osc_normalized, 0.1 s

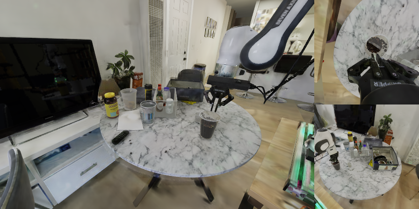R 380 83 151, 4 2 -100, 92 40 4, 14. Camera 158 645 442, 68 -58 -45, -65 -76 0

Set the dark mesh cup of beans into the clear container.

[-0.024, -0.021, -0.012, 0.018, -0.044, 0.181, 0.68]
